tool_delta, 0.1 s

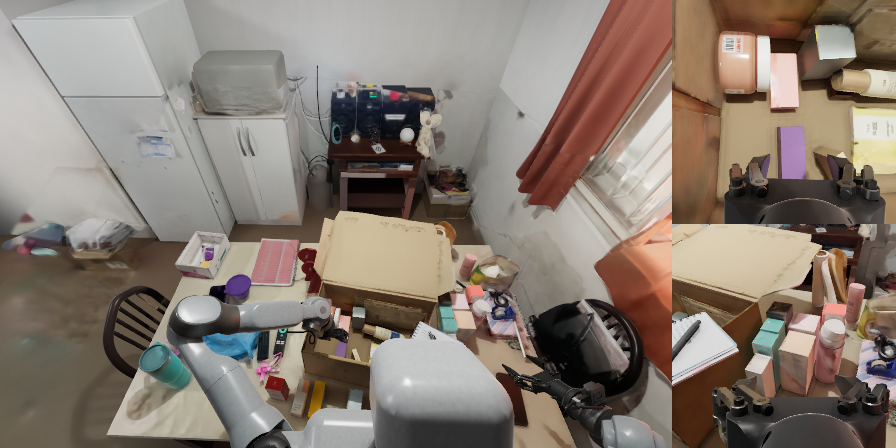R 542 967 336, -26 60 76, 95 2 32, 89. L -12 1127 471, 23 97 12, 95 -20 -23, 66. Camera 1271, -1 72 70, 100 2 0

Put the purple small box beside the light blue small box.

L496494538504497497501
